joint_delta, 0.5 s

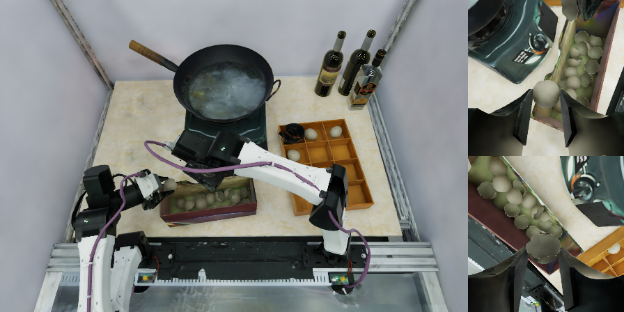R joints 69 110 115 -73 14 6, 190 63 211, 35 27 -90, 83 -54 16, 39. L joints 9 28 35 -47 58 52, 170 199 197, 52 -78 -34, -85 -45 -26, 38. Camera -154 -25 959, 48 3 -88, 0 -100 -4

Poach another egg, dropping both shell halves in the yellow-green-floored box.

R519538474482520545489 L544492480421540564489
